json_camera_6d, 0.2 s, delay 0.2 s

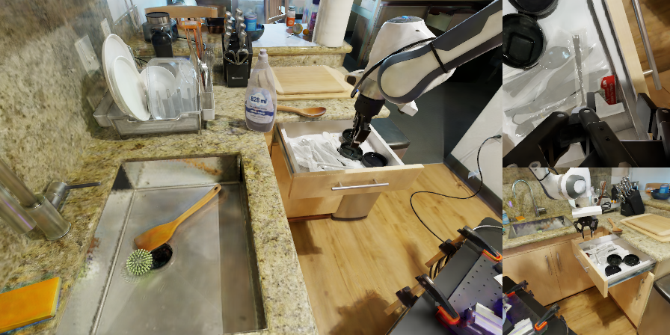R 332 -88 782, -1 69 72, -24 70 -68, 45. Camera 680, 2 -73 -68
{"arm": {"position": [0.332, -0.088, 0.782], "rotation": [0.969, 0.185, -0.161, -0.245, 0.695, -0.676], "gripper": 0.045}}

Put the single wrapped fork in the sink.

{"arm": {"position": [0.312, -0.072, 0.855], "rotation": [0.990, 0.107, -0.089, -0.138, 0.673, -0.726], "gripper": 0.040}}
